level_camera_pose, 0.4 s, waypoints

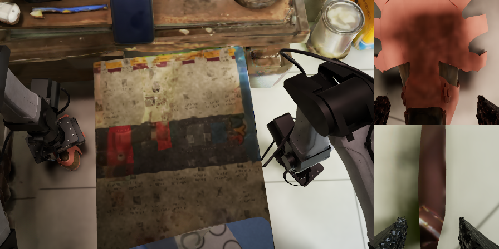R 256 1120 258, 21 97 15, 66 -3 -75, 48. L -336 1071 298, -4 100 3, 89 3 46, 77. Camera 860, -2 95 31, 100 2 0
R564780315521597515566497425048 L416768324496600503589503546077

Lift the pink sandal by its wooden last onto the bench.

R565781316520596518567500425047 L416768322500600498589501545076
